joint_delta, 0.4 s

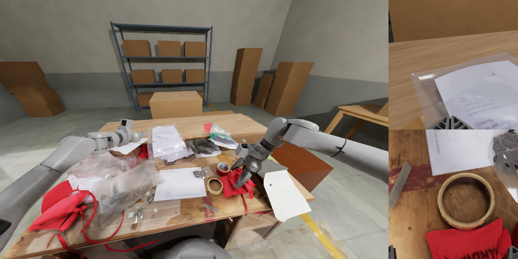R joints -18 -73 -37 -124 14 -46 73, 429 -199 145, 3 38 -93, 100 -8 0, 97. L joints 44 55 0 -106 -62 41 8, 709 368 245, 88 -13 -45, -14 -99 1, 0. Base. Camera 48 22 679, 85 0 -52, 0 -100 0

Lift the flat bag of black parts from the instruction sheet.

R500500500500500500500499 L682526408428653370275500 B500500500
